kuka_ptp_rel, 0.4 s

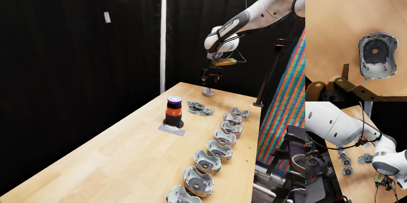R joints -14 48 -17 -79 15 126 0, 650 -335 89, -1 -1 -100, 57 82 -2, 88. Camera 338 646 442, 57 -68 -46, -77 -64 0

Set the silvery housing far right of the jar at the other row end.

PTP_REL {A1 0.28, A2 0.11, A3 -0.55, A4 -0.10, A5 0.79, A6 0.07, A7 -0.47}
